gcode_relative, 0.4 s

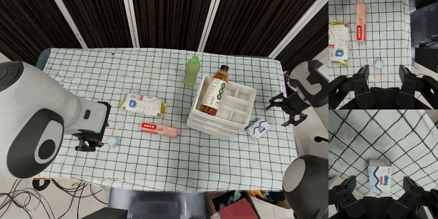R 578 -489 99, -23 25 -94, -73 -68 0, 85. L 374 197 313, 0 -14 -99, -100 4 0, 55. Camera 261 -10 861, 36 3 -93, 10 -99 0

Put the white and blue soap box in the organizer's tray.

T1 G91 G1 X-8.4 Y10.2 Z-36.2 A0.0 B0.0 C0.4 S84.6
T2 G91 G1 X0.0 Y0.0 Z0.0 A0.0 B0.0 C0.0 S54.8
